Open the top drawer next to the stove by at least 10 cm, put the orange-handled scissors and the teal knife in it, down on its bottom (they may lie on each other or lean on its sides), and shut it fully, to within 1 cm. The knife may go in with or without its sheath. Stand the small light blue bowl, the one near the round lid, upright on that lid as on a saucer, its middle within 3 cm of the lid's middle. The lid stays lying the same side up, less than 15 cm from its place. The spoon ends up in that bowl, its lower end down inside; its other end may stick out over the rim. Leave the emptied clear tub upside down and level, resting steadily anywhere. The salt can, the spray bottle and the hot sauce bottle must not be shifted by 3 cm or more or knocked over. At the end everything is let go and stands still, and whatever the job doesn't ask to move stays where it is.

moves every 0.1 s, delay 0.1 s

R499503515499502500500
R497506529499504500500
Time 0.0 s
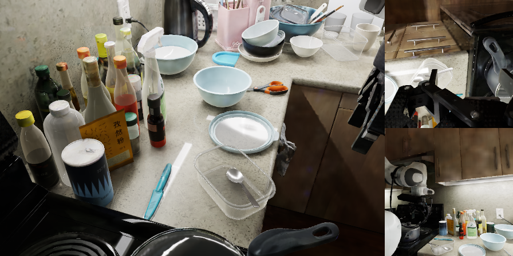C537 R560584349475596490466481408088e689489331

R495508543498506500500
R495508539499504499500
R494508541499504499493
R492507543499504499493
R491507549499504499494
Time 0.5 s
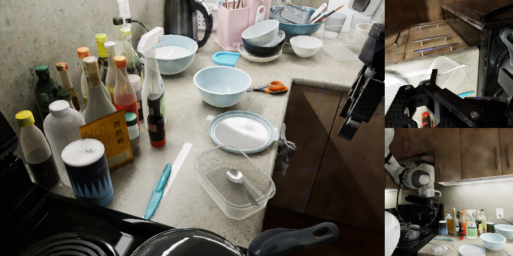C537 R560587360475596489459479411084e684488332

R491505541500503499500
R491506543499503499500
R490506544499504499500
R490507550499504499500
R491506542500503499500
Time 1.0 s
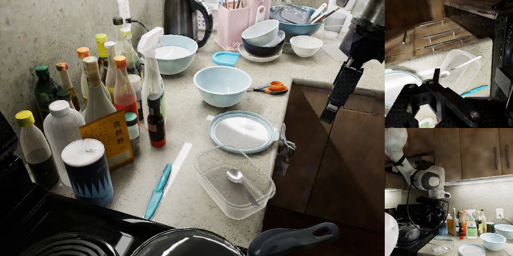C537 R559589375475596488453477415081e677485335

R491507543500503499493
R491507545500504499493
R491507550499505499494
R492506542499503499500
R491506544499503499500
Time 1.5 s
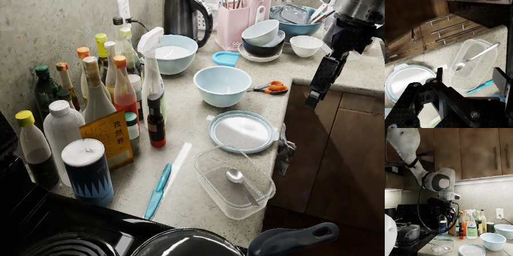C537 R557592389474596488447475419074e668484340

R490507545499504499500
R490508550499505500500
R491506541499504500500
R490507542498504500493
R489507543498504500493
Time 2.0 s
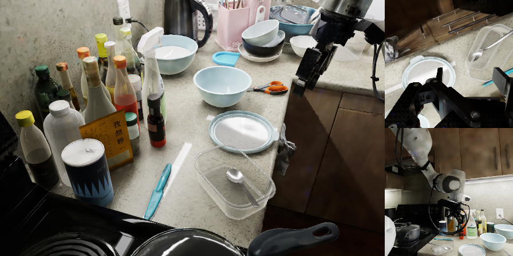C537 R556595404475596488442476422073e659484346

R488507548497505501494
R489506540497504501500
R490506541497504500500
R490507542497504500500
R489507546496504500500
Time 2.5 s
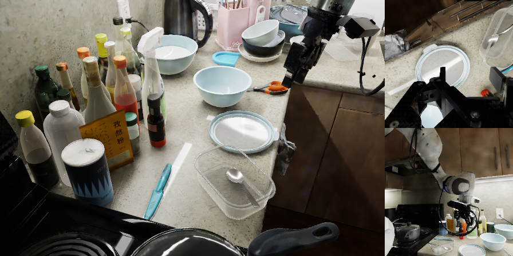C537 R555598419474596489436475427066e650485353

R491505537496503500500
R491506539496503500493
R490506541495504500493
R490506546495504500494
R491504538496503500500
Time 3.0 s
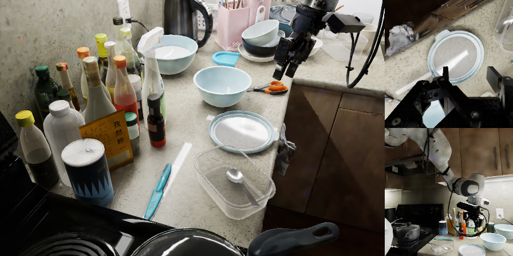C537 R553601433474596489432474432059e641488359

R491506540496503500500
R490506541495504500500
R490506546495505500500
R491505538496503500500
R491506540496503500493
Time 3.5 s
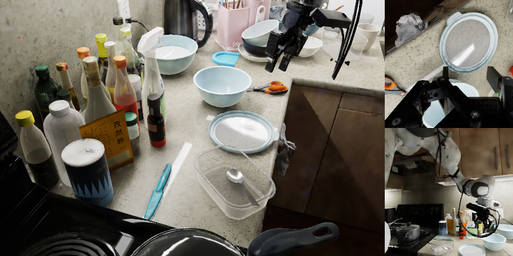C537 R552604448474596488427473438059e633492367

R490506542496504500493
R490506547495504500495
R491505539496504500500
R491506541496504500500
R489506543496505500500
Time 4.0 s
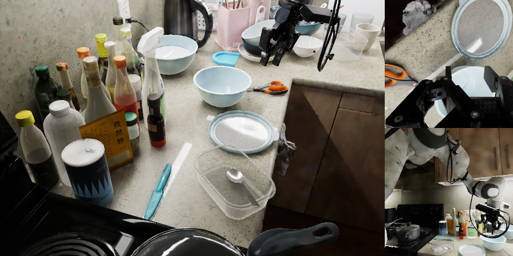C537 R550607462474596488423472443052e626499376

R489506547495506501500
R490505539496505501500
R490507541496505500492
R489508543496506500492
R488507545495506500494
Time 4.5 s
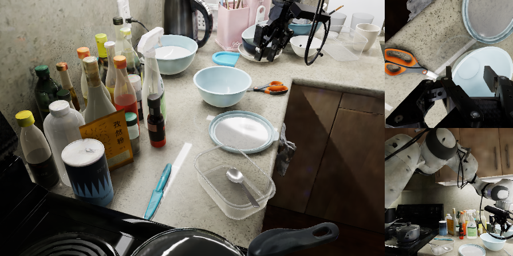C537 R549610476473596487420471447047e621507385

R489506538496506500500
R488511531496504500500
R486514523497503500500
R485514518497502500500
R486513514497502501500
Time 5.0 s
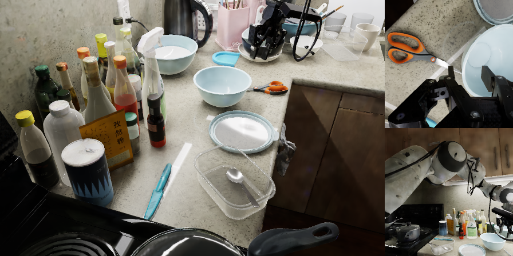C537 R547614488474596487418471451045e618518393

R488509512497502501500
R490506510497502501500
R492504509497502501500
R492503508497502502500
R492503508497501502500
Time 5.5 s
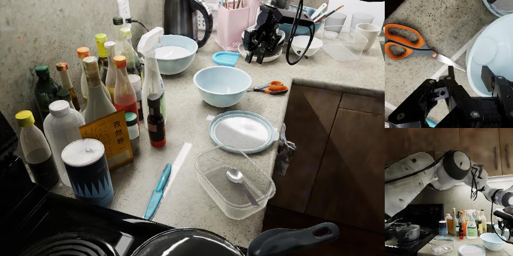C537 R545619491474596487417471452045e616524397

R492503507497501502500
R493501505497501502500
R494499503497502502500
R494497502497502501500
R495496501497501501500
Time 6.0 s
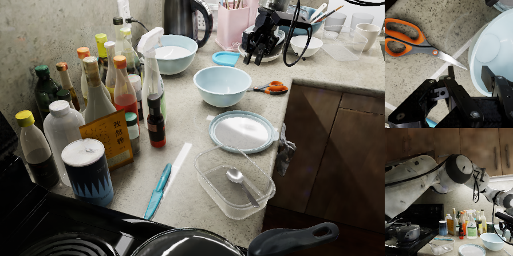C537 R544621493474596487417471452045e615527399

R495496500497501501500
R496496500497501501500
R497497501
R498498501
hold
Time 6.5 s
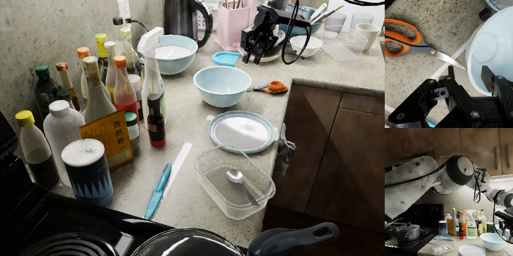C537 R543620493473595485417469453045e615528400

hold
hold
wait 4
R496509494
R492516490
R489521488
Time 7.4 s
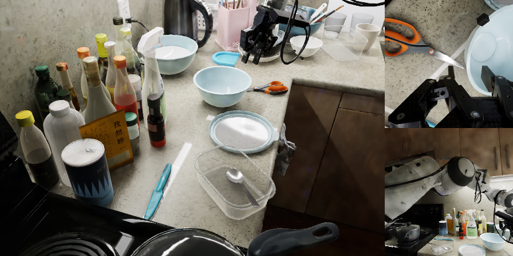C537 R542621493473595484417468454045e615529400

R490524490501501500491
R492522494503501500491
R495519498503501500492
R497515499503501500500
R498512500
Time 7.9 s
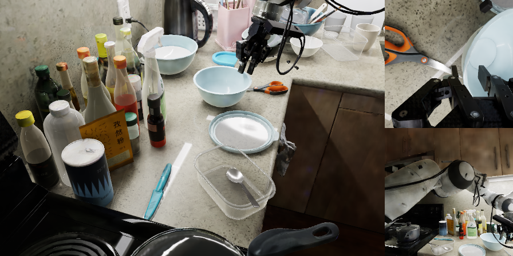C537 R539628489473595482417468454035e613532400

R498511500
R497511500
R497512500
R497511500
R498508501
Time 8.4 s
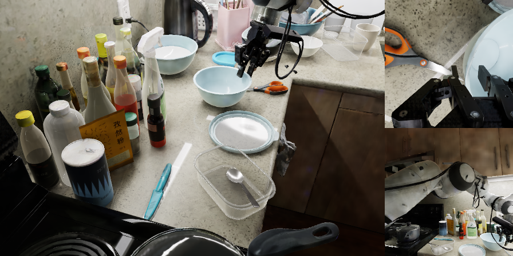C537 R538631489473595482417468454035e613533400

R499505501
R499503502
R499503502
R499503502503501500465
R499503500502500500465
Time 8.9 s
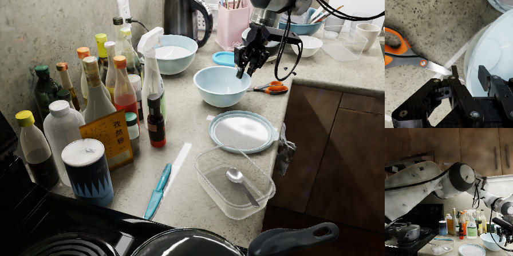C537 R538632489473595483417468454034e612533400

R500502499501500500467
R501500499501500500477
R502498499501500500486
R503497499500500500493
R503497499500500500493
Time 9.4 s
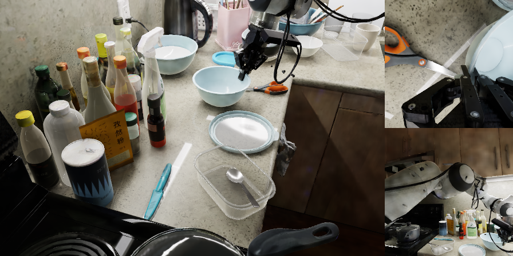C537 R537633489472595485417469454008e612533400

R503497499500499500493
R502497499
R501497499
R501497499
R500498499
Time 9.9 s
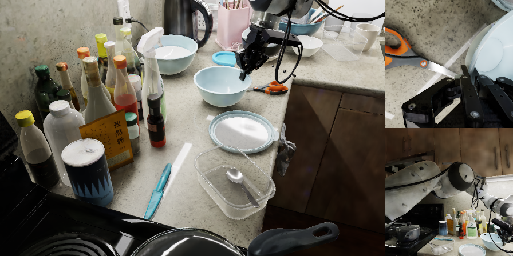C537 R538633489473595485417469454007e612533400

R499498500
hold
hold
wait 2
R501480495
R503459489
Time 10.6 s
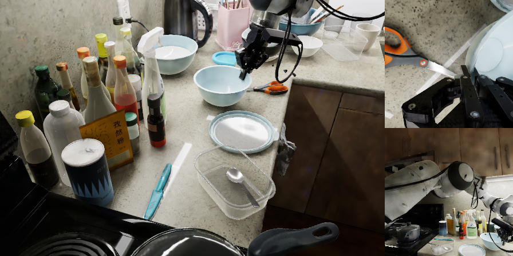C537 R538632489473595485417469453007e612531399

R507459474
R512466459
R516480451
R519492447
R520499447
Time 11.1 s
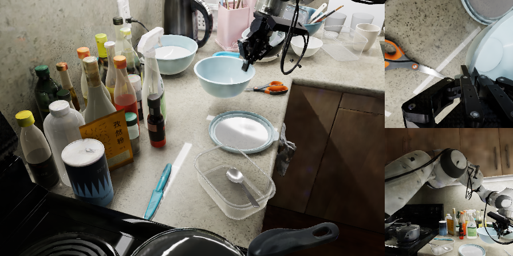C537 R539621481471595485418468453007e615520393

R521502446
R517501458
R517499458
R516497459
R515497459
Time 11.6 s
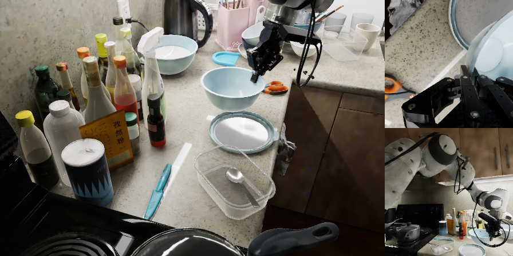C537 R544622464473595484417468454007e618508383

R512497462
R509499468
R507501474
R505502480
R503503484
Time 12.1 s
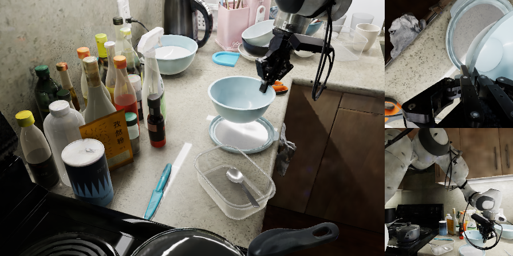C537 R548623452474595484417469454007e622501376

R500502488
R498501490
R497500491
R496499491
R496499491
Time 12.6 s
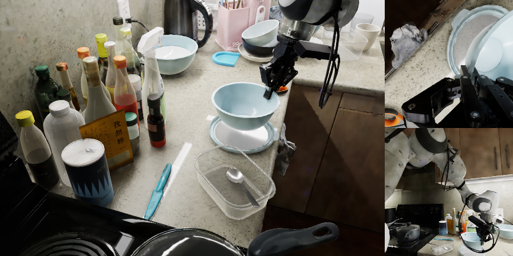C537 R550625447474595484417469454007e623500374

R495498494
R495497497
R494496499
R493496500
R493496501
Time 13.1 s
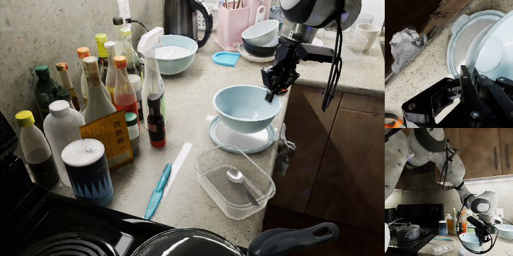C537 R551626445474595484417469454007e624499373

R494496501
R496498501
R499499501
hold
hold
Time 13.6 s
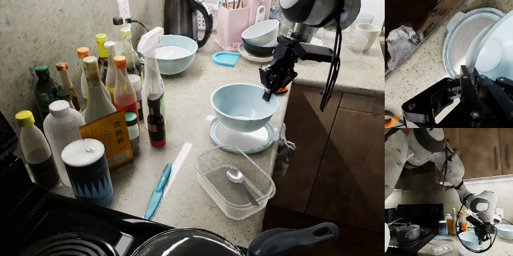C537 R549625445473595485417469453007e624499373

hold
hold
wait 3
R501506500
R502510499
R503513500
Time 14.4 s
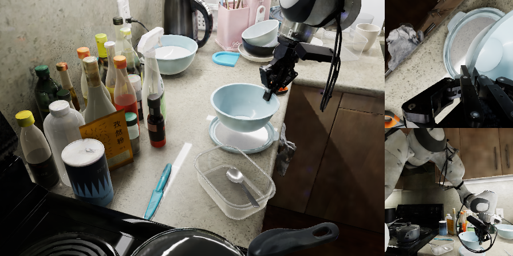C537 R550625445472595485417469453007e624499373

R503515500
R502514501
R501515502
R499515503
R499516504
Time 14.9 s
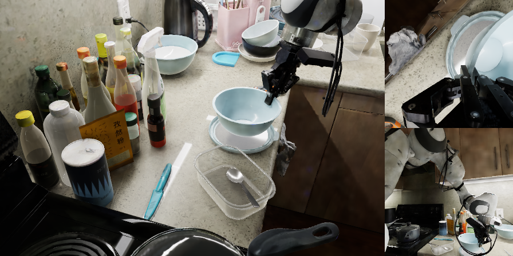C537 R551628444472595485417468453007e624499374

R499514504
R499512504
R498509504
R498507504
R498506504
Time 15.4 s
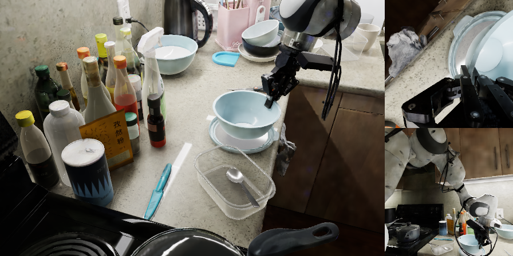C537 R551631444472595485417468453007e623500375

R498506504500501500525
R498505504500501500525
R498504503500500500524
R498503503500500499515
R498503502500500499506
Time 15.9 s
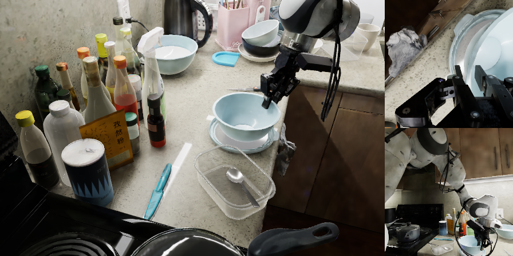C537 R551631445472595485417468454029e623500375

R499502501
hold
hold
hold
hold
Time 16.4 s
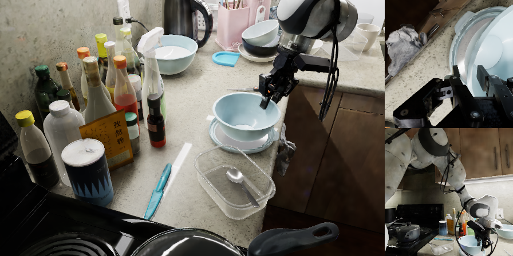C537 R550632446472595485417468454032e622501376

hold
hold
hold
hold
hold
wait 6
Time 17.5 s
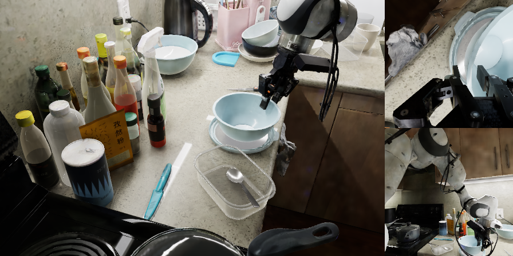C537 R550632446473595485417469454032e622501375

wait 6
R507477503
R513455506
R512443500500501500500
R509440492501502500500
R500457474501504498500
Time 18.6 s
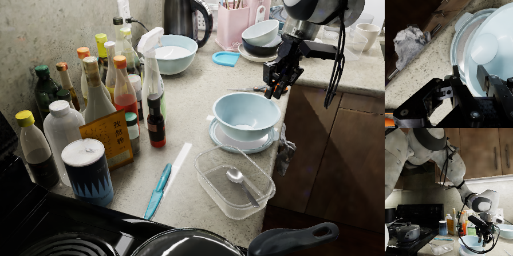C537 R553622447474595485416470454032e626498373

R493477459502505496500
R489493453501505495500
R487501452502505495500
R485504455504506496500
R485504457505507496500
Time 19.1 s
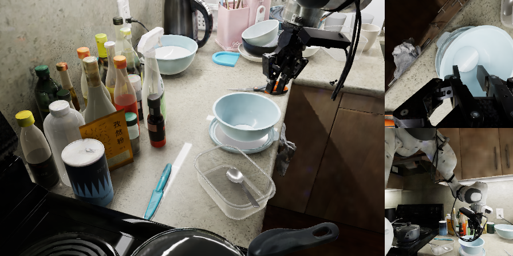C537 R550613434479597486412475459032e632492364

R488503468504505498500
R488501467504505498500
R487501467504506498500
R484501461504506497500
R486501468504505499500
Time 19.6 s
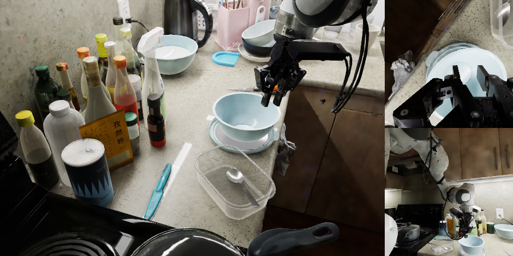C537 R545614420485598490408482464032e633490359

R485501466504504499500
R485501465504505498500
R483501460503506498500
R485501468503504499500
R484501466503504499500
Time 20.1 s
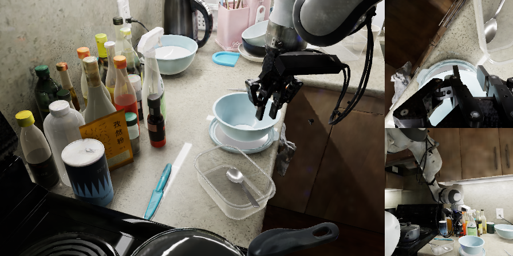C537 R540614406490599494405489470032e633489356

R484501465503505498500
R482501459503506497500
R486501466502504498500
R485501464501504498500
R485501463501504497500
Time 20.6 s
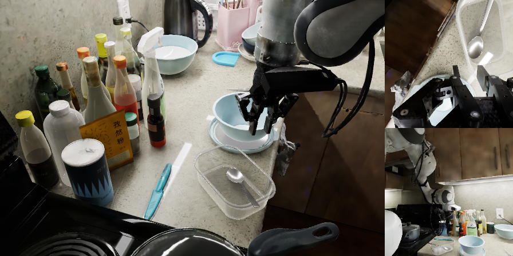C537 R534614393494600498403494476032e632489353

R484501462501505496500
R484500466501504496500
R485505471501503497500
R486510478
R487514482
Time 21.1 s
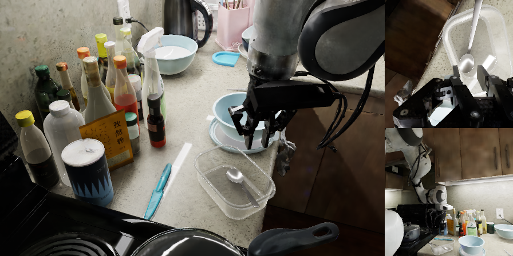C537 R531614381498600500402498481032e631489350

R488516484
R487515486
R487513488
R487511489500500500500
R486511490
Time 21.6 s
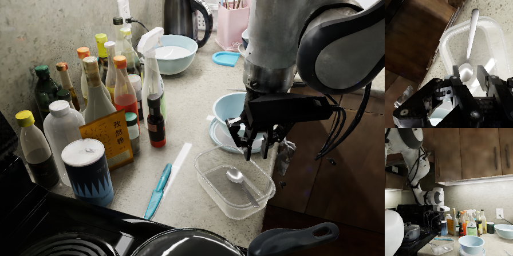C537 R530617376500600500402500482032e628490349

R486511490
R487511490
R488509492
R488508494
R488507496
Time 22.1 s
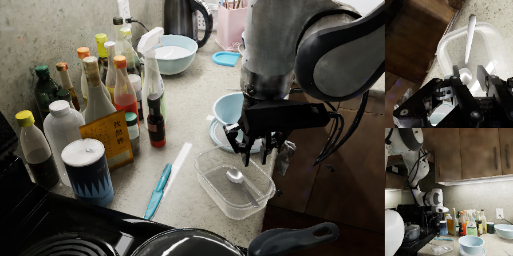C537 R529618374501600500401501483032e627491349

R489506497
R489506497
R489506497
R490506497
R493505498
R496503500
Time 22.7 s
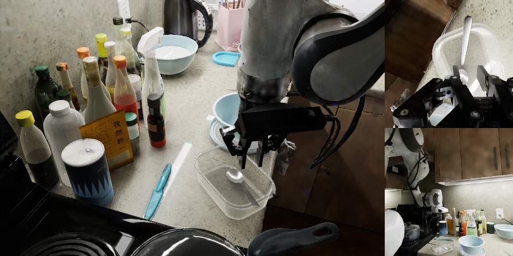C537 R527620373500600500402500482032e625492349

hold
hold
R501498501
R502498501
R502499500
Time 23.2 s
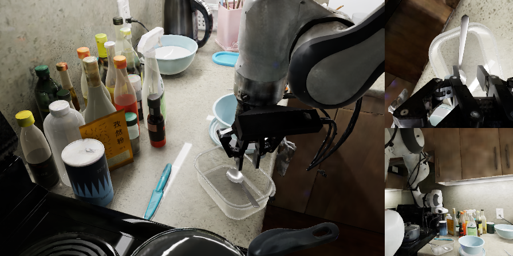C537 R526620373499600500402499482032e624492349

R502499499
R502499498
R502499498
R502499499
R502499499
R502499499
R502499499
R502499499
R502499499
R502499499
R502499499
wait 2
